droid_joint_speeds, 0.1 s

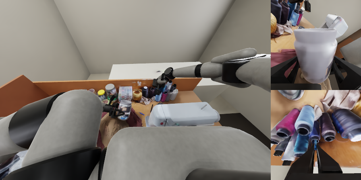R joints -72 27 -90 -68 -46 -15 -42, 591 -154 152, 39 -12 -91, 29 96 0, 6. L joints -9 76 -41 -107 58 2 -68, 345 147 144, -7 -97 -22, -78 -8 62, 86. Torso joints 659. Base. Camera 63 62 653, 70 -1 -72, -1 -100 0

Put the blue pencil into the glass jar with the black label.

[-0.37, 0.24, -0.13, -0.68, 0.29, 0.03, -0.18, 1.00, 0.00, 0.00, 0.00, 0.00, 0.00, 0.00, 0.00, 0.49, 0.000, 0.000, 0.000, 0.00]
